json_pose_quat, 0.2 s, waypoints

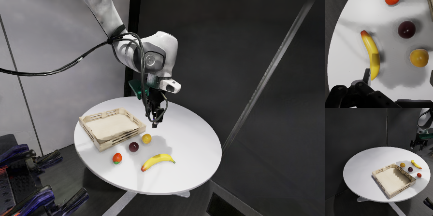R 580 -147 220, -1 0 -100, 48 88 0, 88. Camera 196 -428 532, 77 47 -44, 59 -78 20
{"arm": {"position": [0.580, -0.147, 0.220], "rotation": [0.005, -0.248, -0.969, 0.000], "gripper": 0.088}}

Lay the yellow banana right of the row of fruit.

{"arm": {"position": [0.582, -0.148, 0.220], "rotation": [0.004, -0.246, -0.969, 0.000]}}
